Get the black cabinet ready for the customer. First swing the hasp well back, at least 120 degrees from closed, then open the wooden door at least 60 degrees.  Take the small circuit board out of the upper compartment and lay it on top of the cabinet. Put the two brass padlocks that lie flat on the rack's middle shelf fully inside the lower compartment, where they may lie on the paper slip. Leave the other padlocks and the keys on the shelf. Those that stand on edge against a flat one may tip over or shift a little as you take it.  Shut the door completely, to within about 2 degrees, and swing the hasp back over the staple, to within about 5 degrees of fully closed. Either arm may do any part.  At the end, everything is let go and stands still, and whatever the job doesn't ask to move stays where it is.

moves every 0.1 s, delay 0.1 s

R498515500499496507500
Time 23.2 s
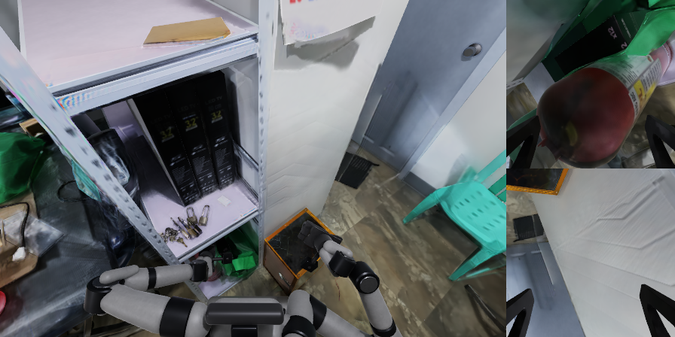C549 R552695347500565576412464531089e591723257 L445765353499582558497558418089e396671290

R496531499498491513500
R495551499496488521500
R492560499496487526500e474542472
R489565499495488527500e473541477
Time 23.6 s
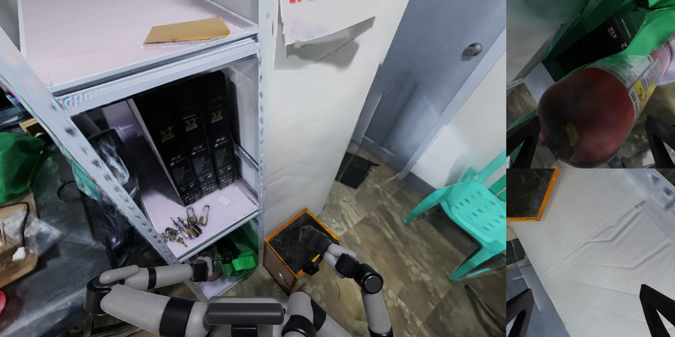C549 R549713348470564570421442519089e586732251 L445765353499582558497558418089e396671290

R485559500495490527500
R481556503493492526500
R478559504490494524500
R474555506488496522472e490520501
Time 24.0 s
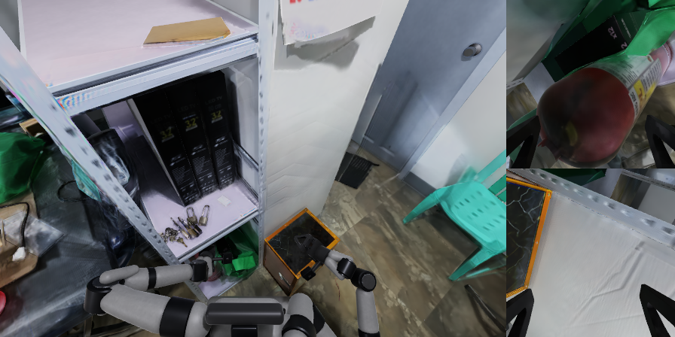C549 R542737350440553559445418518089e579743246 L445765353499582558497558418089e396671290

R471553509485498521472e492519507
R470549512483500517481
R470546514481501515500
R468546513477502512500
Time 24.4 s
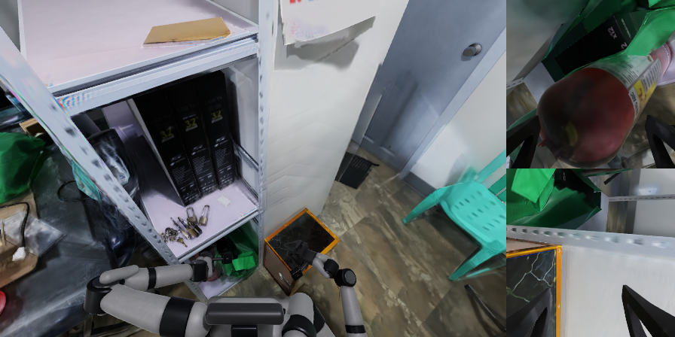C549 R529760353424547545469413540058e578747249 L445765353499582558497558418089e396671290

R468547513473503508500e510501525
R470541508472504503500e509501526
R474536505471504499500
R478530500471504495500
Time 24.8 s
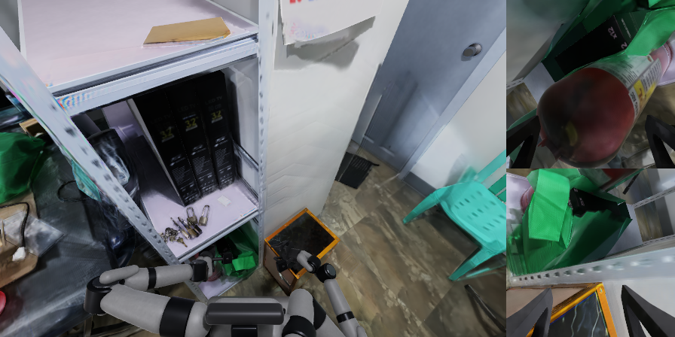C549 R517779357423557529481436574058e583747259 L445765353499582558497558418089e396671290

R478525495471503493500
R481521492473504489500
R483520491474503487500
R485518490477503483500
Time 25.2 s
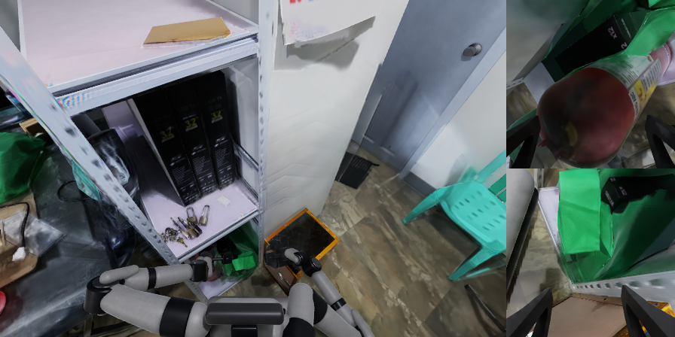C549 R508791352433574504480476595058e585746271 L445765353499582558497558418089e396671290

R488517492480504480500
R491514493486505476500
R493514494491505473500
R501519496497503471500e488486549
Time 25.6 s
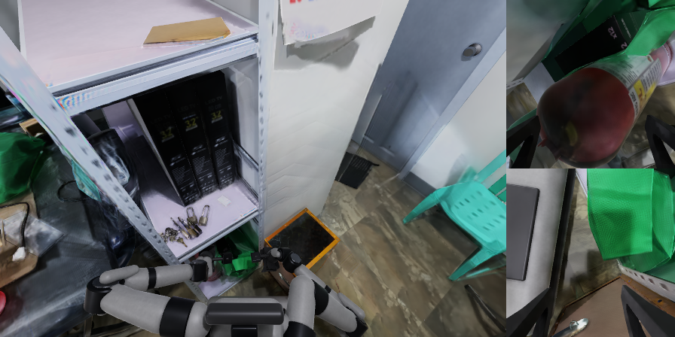C549 R505801346463592487484508598058e582744286 L445765353499582558497558418089e396671290

R506522499502501471500e486481551
R516523504508498470500
R518525505510495471500
R519526502510491472500
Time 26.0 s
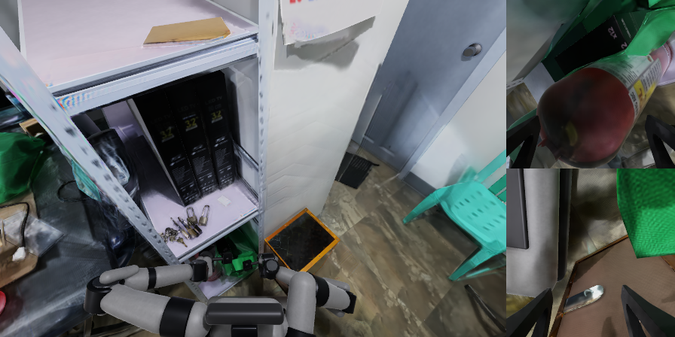C549 R511813343505600493485508599058e575740302 L445765353499582558497558418089e396671290

R520528501511489473500e473489535
R521526503512487475500e472490532
R522524506513485477500
R517520506511486481500
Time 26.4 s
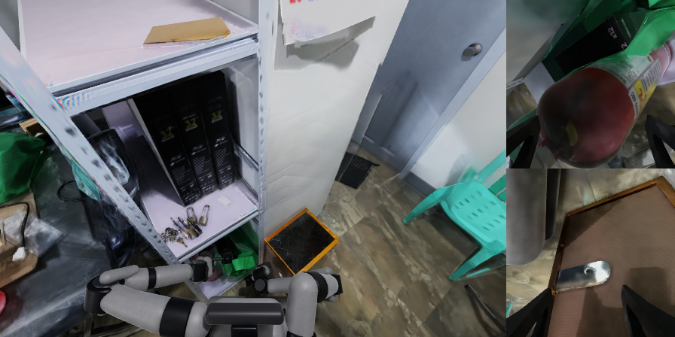C549 R521825341542590512468502595058e566738312 L445765353499582558497558418089e396671290

R513517503509488484500
R504509501504493492500e483501509
R498502502e492498506
R496497506
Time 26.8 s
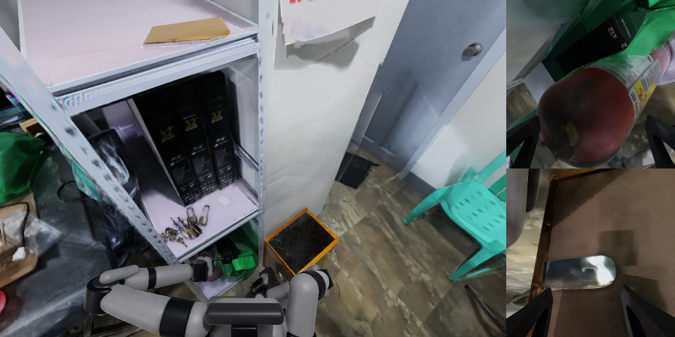C549 R526831340553582522459503591058e559739315 L445765353499582558497558418089e396671290

R496498504
R497499501
R497499501
R498499501
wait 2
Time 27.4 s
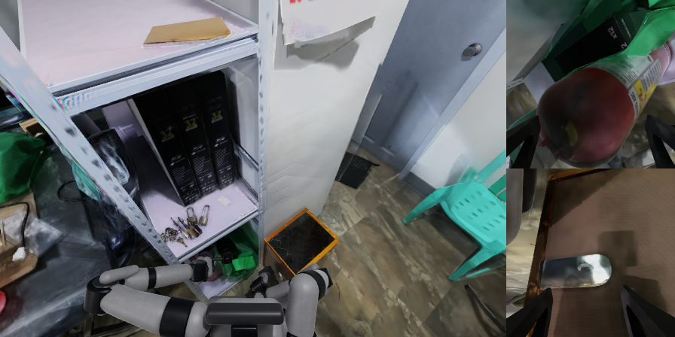C549 R525830341553582522459502591058e559738316 L445765353499582558497558418089e396671290

hold
hold
R497501507504493497491
R493503514508486493491
R489505520511480489482
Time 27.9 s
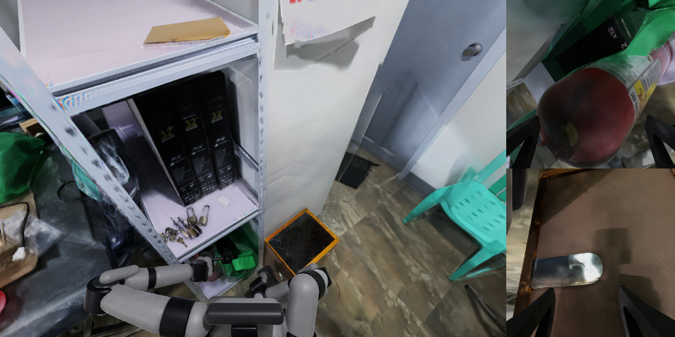C549 R524830345553578533450497587049e556739317 L445765353499582558497558418089e396671290

R487505524512476488486
R485504525513475487479
R486504525513475487487
R485505524513475487481
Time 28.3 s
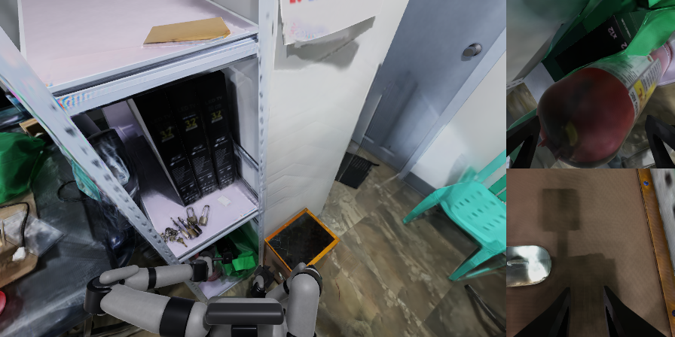C549 R519831357549559565423494563020e548742318 L445765353499582558497558418089e396671290

R484507522512475488488e494516488
R488513517514479488487e491524481
R495518513515484488495
R503523507514491490500
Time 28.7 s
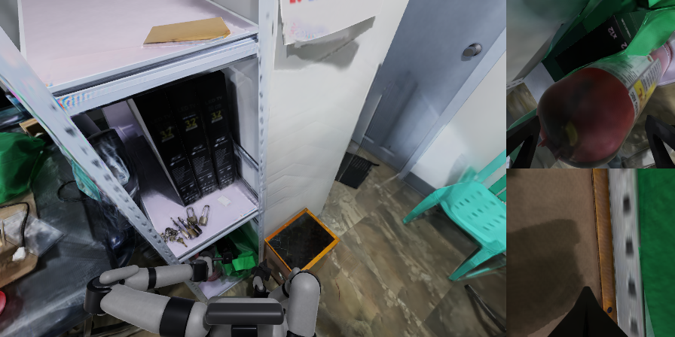C549 R516835368532530590406500533000e539750311 L445765353499582558497558418089e396671290

R499521505514495495500
R495513505508498499500
R499508503
R502503507
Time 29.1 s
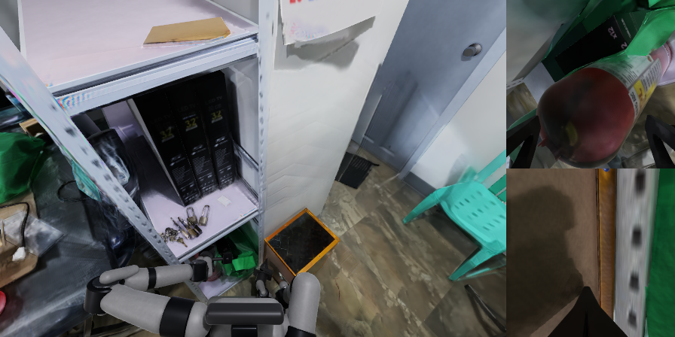C549 R513839370528521594404498528000e529757305 L445765353499582558497558418089e396671290

R507502509
R504503506
R505503505
R507503504
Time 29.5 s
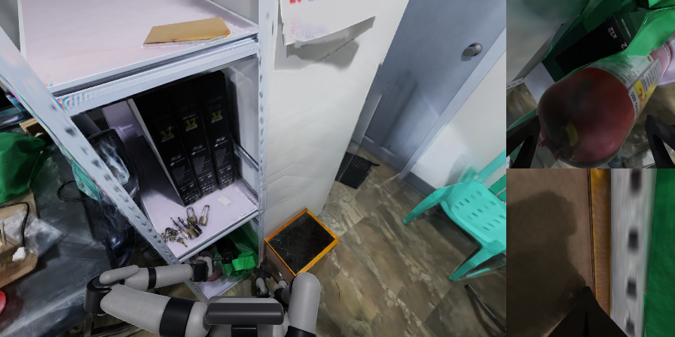C549 R513839373527521594404498528000e528757305 L445765353499582558497558418089e396671290

R509502505499502498500
R510502506499503498500
R511502507499502498500
R513501508499503498500
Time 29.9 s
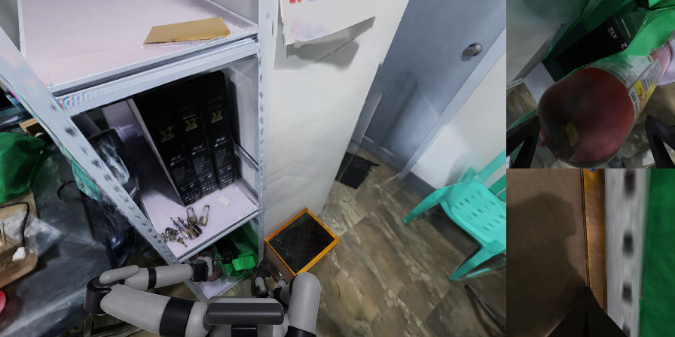C549 R512839375526521594404497527000e526757305 L445765353499582558497558418089e396671290

R511500508e493498501
R512500509500503498500e491498501
R514499510500503498500
R513499507500502498500
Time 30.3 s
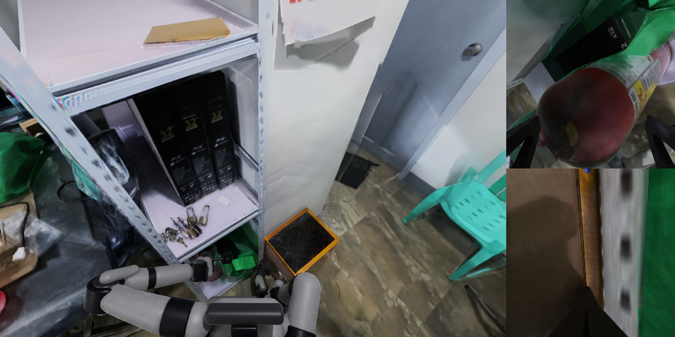C549 R512840376526522594404497527000e524757305 L445765353499582558497558418089e396671290

R512499505e498499501
R513499505500503498500
R513499505500503497500
R512499504500503498500
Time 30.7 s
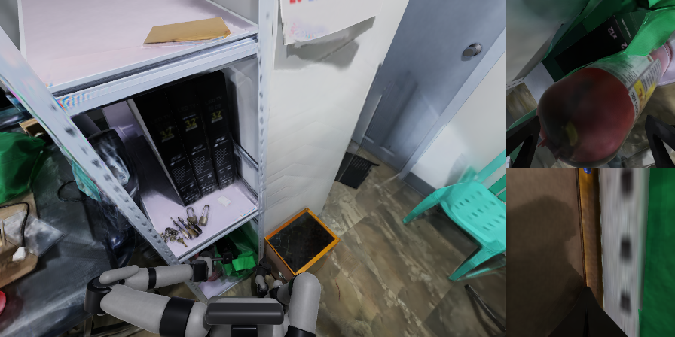C549 R512840377525522594404497527000e523757305 L445765353499582558497558418089e396671290

R513499504500503498500
R512499504500503498500
R512499504500503498500
R512499504500503498500
R512499504500503498500
R511499504500503498500
R512499504500503498500
R512499504500503498500
R511499504500503498500
R512499506500503498500
R513499508500503498500
R512499507500503498500
R512500503500503498500
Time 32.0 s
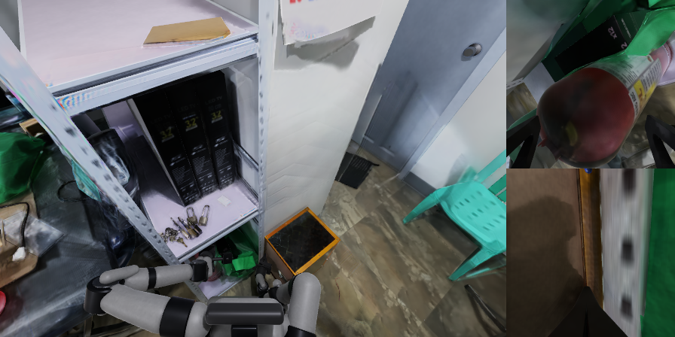C549 R513840378526522594404498527000e522757306 L445765353499582558497558418089e396671290

R512500502500503498500
R511500502
R511500501
R511500501
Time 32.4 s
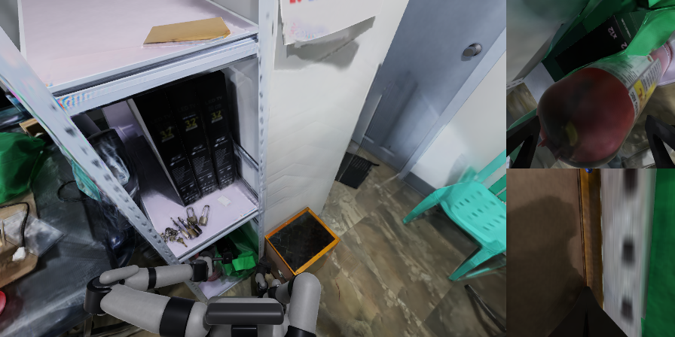C549 R513840379526522594404498527000e523756306 L445765353499582558497558418089e396671290

R512500501
R512500501
R511500501
R511500501
R511500501
R511500501
R511500501
R504498490497506500514
R498495479493510502506
R503490466486515505518
R499484460481516509513
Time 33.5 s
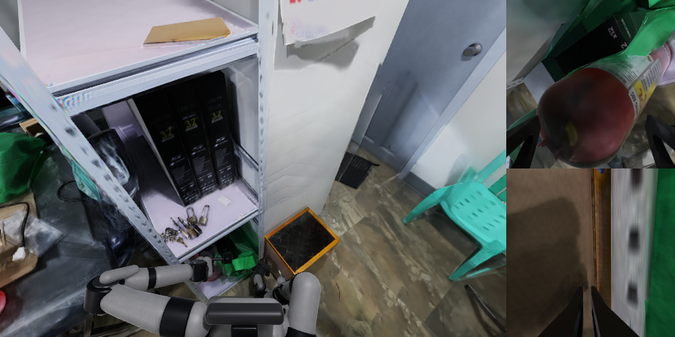C549 R515837369542536583411500546014e534750312 L445765353499582558497558418089e396671290

R501483463481517513525
R507486469483520514517e534481511
R512493474486523514518e530491502
R513498477487523514510
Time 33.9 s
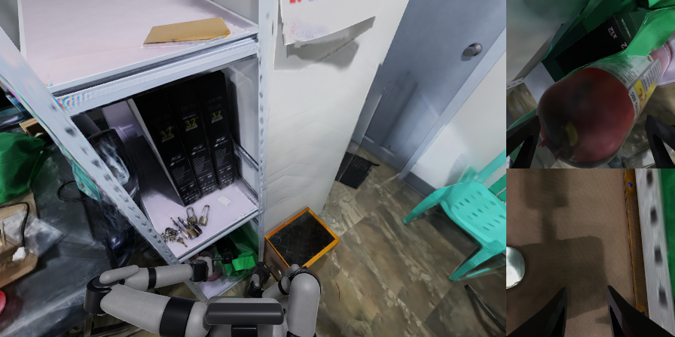C549 R518831359554559560427497568038e545743318 L445765353499582558497558418089e396671290

R510501475487524515514
R508499478488524516510
R507499481490520514511
R506500483492516512507
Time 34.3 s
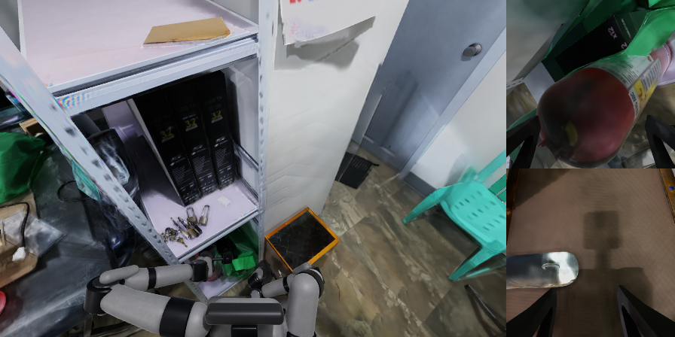C549 R523831351556578528456499590054e553741317 L445765353499582558497558418089e396671290

R501501488496508507500
R496501494499501503500e500499500
R492502494e497500502
R491502495
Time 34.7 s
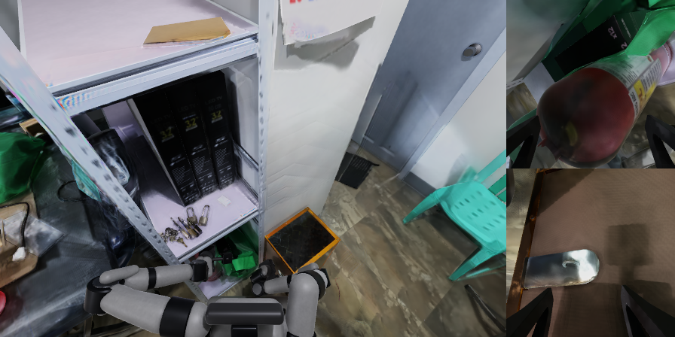C549 R526831348555581519464503593057e557740317 L445765353499582558497558418089e396671290

R490500500501498502500
R491500500
R493500499
R496500499
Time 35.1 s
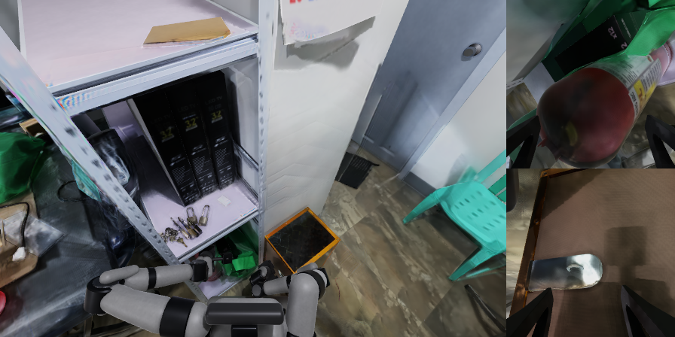C549 R525831348554582520463501593057e557740317 L445765353499582558497558418089e396671290

R498501499
hold
hold
hold
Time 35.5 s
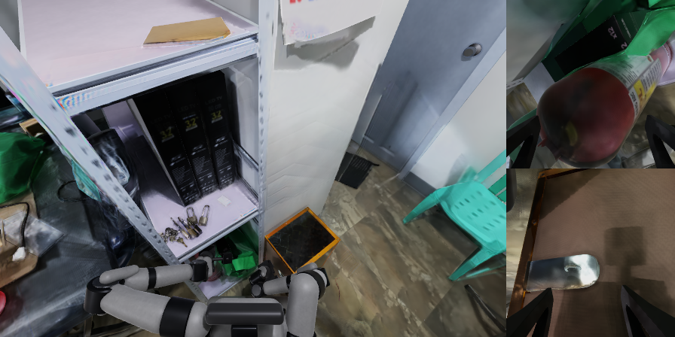C549 R525831349554582521463501593057e557740316 L445765353499582558497558418089e396671290

hold
R506508501500503500500
R511517503500506500500
R514519501499506500500
R511518495498504500500
R508513496
